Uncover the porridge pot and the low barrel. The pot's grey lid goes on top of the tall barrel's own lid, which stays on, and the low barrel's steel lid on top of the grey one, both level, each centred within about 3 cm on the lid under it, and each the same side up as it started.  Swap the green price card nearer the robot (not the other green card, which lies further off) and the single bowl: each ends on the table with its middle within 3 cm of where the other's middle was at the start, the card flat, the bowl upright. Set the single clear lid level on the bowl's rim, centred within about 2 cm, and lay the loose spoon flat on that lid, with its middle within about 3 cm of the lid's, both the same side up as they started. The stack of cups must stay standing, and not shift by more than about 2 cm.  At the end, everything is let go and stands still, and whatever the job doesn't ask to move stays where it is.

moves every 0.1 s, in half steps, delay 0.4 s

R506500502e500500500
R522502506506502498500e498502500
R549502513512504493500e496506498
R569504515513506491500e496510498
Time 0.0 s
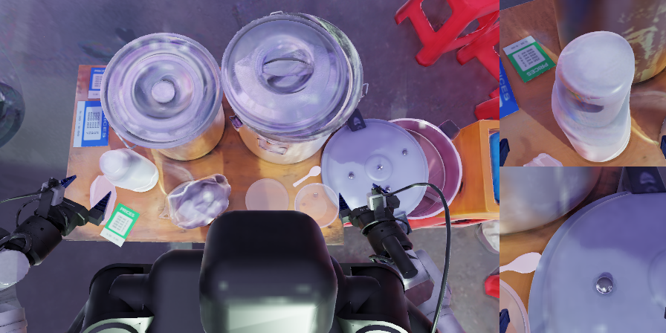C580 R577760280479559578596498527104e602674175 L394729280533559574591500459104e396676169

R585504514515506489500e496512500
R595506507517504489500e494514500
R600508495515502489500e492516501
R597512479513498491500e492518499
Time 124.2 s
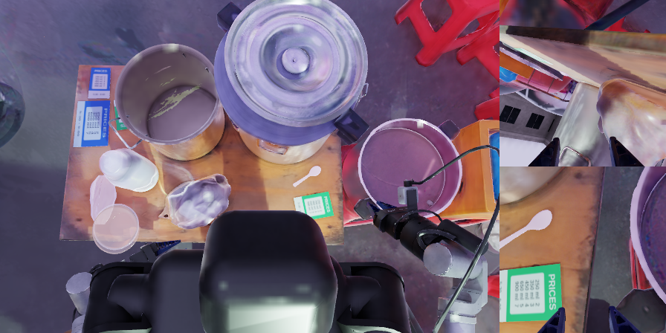C580 R585751269470578555595528514030e592685170 L449773238580545539443538573035e414698169

L541468517552546530500e486486499
L537466517548540525500e488488499
L533466516541534519500e490490499
L527470514533526516500e492492501
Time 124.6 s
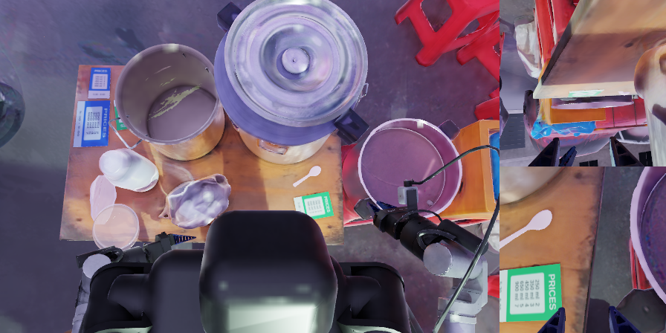C580 R585751269470578555595528514030e592685170 L459769240577558526476490597035e411695169

L521476511525520510500e494494500
L514484505514512505500e496496500
L506494502506504502500e498498500
hold
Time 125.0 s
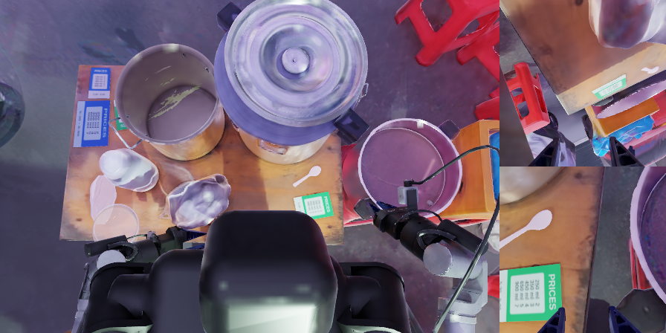C580 R585751269470578555595528514030e592685170 L465763244573563525506457590035e408693168

hold
hold
hold
L510502505506504502500e500508504
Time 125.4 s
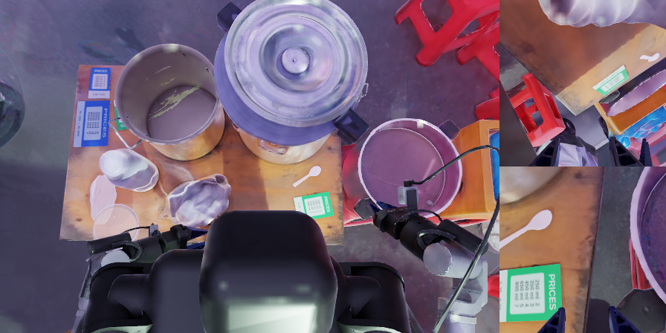C580 R585751269470578555595528514030e592685170 L467761245573564526514449585035e408692168

L536508526520514503500e503528520
L570508551538526505500e507552540
L601504571555534506500e512570557
L624490576565542506500e517574569
L633478569569544505500e519570577
L626470557567540505500e519560575
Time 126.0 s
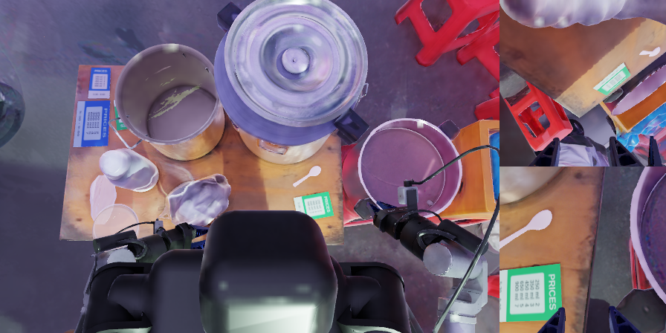C580 R585751269470578555595528514030e592685170 L472762248573563527522441578035e408696171

L605468537554534504500e516544561
L567476519534522502500e511526541
L529490508514508501500e505510518
L506498502
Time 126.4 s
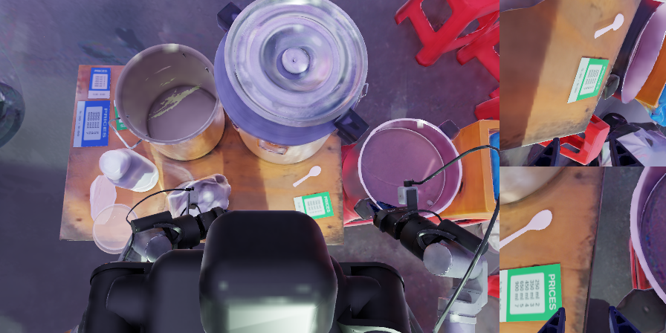C580 R585751269470578555595528514030e592685170 L496760263578553532543416534035e411709184

hold
hold
hold
hold
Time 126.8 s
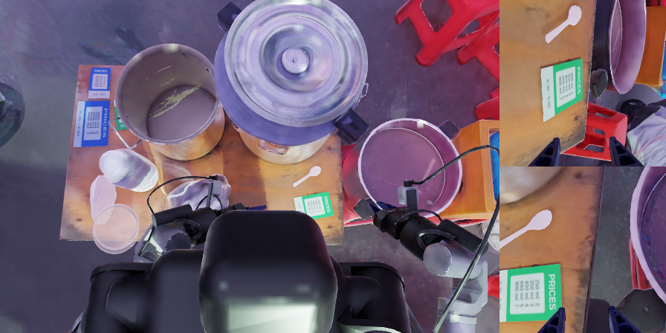C580 R585751269470578555595528514030e592685170 L507757266582548533547412510035e413714191

L507504508504502502500e501504510
L521518521516508505500e504514530
L543536537533516512500e510526557
L561550546548526521500e516532583
L578556551562536526500e521532605
L584558552572542529500e526526618
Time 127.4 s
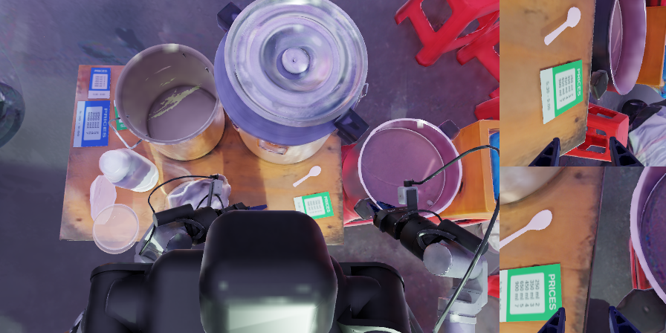C580 R585751269470578555595528514030e592685170 L508757268581548533548413507035e413715194

L584556550578548533500e531516622
L577550547583552534500e534506622
L565542544582550532500e534496612
L547536537572544529500e531488594
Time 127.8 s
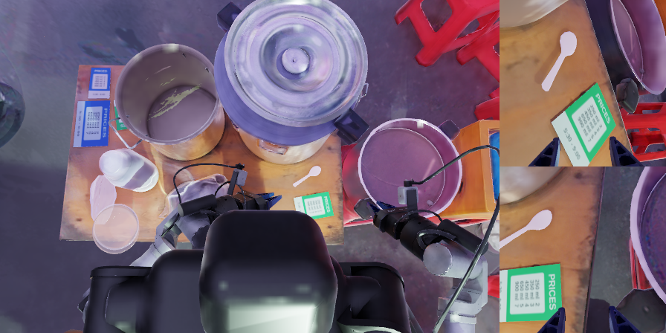C580 R585751269470578555595528514030e592685170 L521767278581547535558427464035e417720210

L532526530558536524500e525486570
L517516519535522516500e517490543
L507508508512508505500e507496518
L502504502
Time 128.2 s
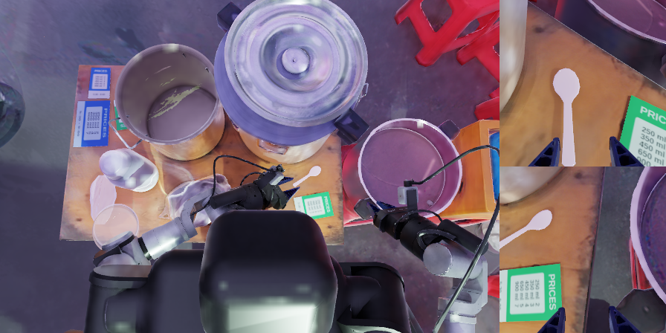C580 R585751269470578555595528514030e592685170 L536776287583545534547477415035e423722232

hold
hold
hold
hold
